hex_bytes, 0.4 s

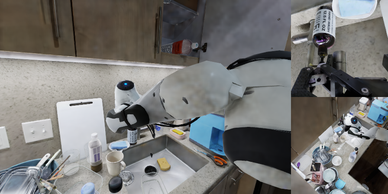R -138 309 695, -17 75 64, -97 0 -25, 88. Camera 540, 1 21 98, 100 -3 0

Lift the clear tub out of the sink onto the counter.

9B97647057FE80A8000B6
